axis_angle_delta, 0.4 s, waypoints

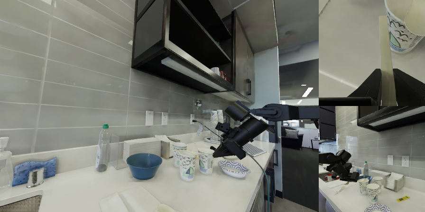R 407 80 147, 64 27 -71, 39 -92 0, 8. Camera 225 553 294, 75 -66 8, -66 -75 6

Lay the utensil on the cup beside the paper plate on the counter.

position: -0.1 1.0 -6.7; rotation: 0.00 -0.01 1.00 1.2; gripper: 0.0
